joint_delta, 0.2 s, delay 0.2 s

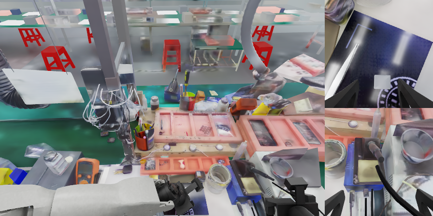R joints 43 -37 -8 142 -44 -41 -32, 360 -319 221, 79 -9 -61, 0 -99 14, 89. L joints 49 39 -95 -106 60 41 -13, 407 -42 32, 21 -45 -87, -91 -42 0, 50. Torso joints -256. Base. Camera 158 60 789, 74 1 -67, 1 -100 0

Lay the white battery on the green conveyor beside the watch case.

L497496495514493489506501 B500500500
